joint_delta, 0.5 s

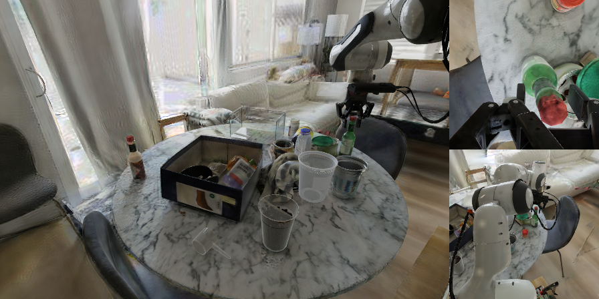R joints -22 39 -25 -85 17 115 -10, 517 -450 141, -8 7 -99, 65 76 0, 52. Camera 120 511 510, 71 -54 -46, -62 -78 -3

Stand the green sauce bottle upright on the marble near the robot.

R500501499506500494501448
